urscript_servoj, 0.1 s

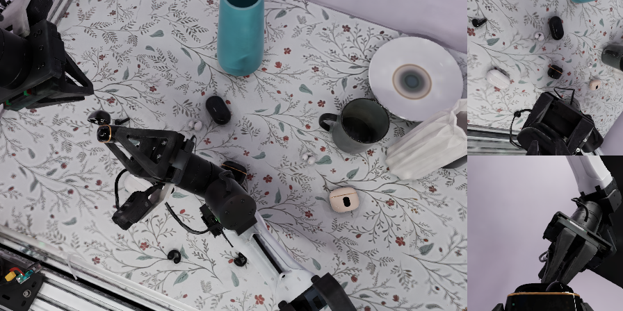R joints 58 160 119 85 -27 -66, 282 194 256, -4 78 62, 3 -62 78, 54. L joints -19 99 120 -91 15 -57, 312 244 310, 25 -36 -90, 50 -75 44, 12. Camera 185 -14 757, 25 10 -96, 37 -93 0
servoj([1.0104, 2.7884, 2.0781, 1.4909, -0.4653, -1.1460]) # right
rq_move(108) # right
servoj([-0.3298, 1.7202, 2.0987, -1.5835, 0.2700, -0.9890]) # left
rq_move(222) # left

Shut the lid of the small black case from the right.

servoj([1.0118, 2.7860, 2.0816, 1.4958, -0.4559, -1.1439]) # right
rq_move(120) # right
servoj([-0.3471, 1.7511, 2.0661, -1.5169, 0.2839, -1.0032]) # left
